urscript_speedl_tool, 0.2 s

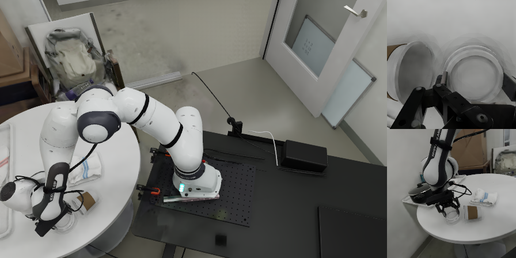R -570 1222 399, 19 98 3, -65 15 -74, 76. Camera 1254, 0 80 59, 100 -1 0

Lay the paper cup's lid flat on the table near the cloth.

speedl(in_tool([-0.004, 0.010, 0.028, -0.12, 0.00, -0.04]), a=5)
rq_move(110)
